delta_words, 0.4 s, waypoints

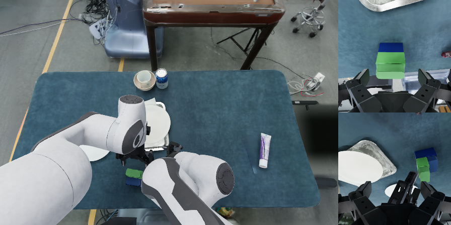R -39 707 101, -51 82 25, -43 1 -90, 85. L -141 768 86, -8 87 -49, 99 1 -15, 85. Camera 884, 0 92 39, 100 0 0

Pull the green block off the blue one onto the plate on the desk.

R right 0 L left 12 down 52 near 27 ccw 1
